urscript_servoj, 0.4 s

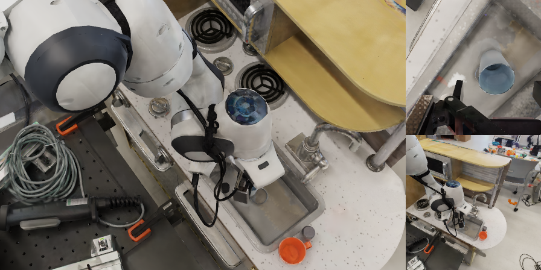R joints 7 58 -13 -111 33 170 17, 557 -118 21, 5 -7 -100, 76 65 -1, 84. Camera 267 -369 1144, 22 32 -92, 83 -55 0
servoj([0.1193, 1.0160, -0.2303, -1.9325, 0.5830, 2.9628, 0.2992])
rq_move(11)

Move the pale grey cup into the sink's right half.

servoj([0.1115, 1.0572, -0.2236, -1.8935, 0.5827, 2.9642, 0.2972])
rq_move(10)
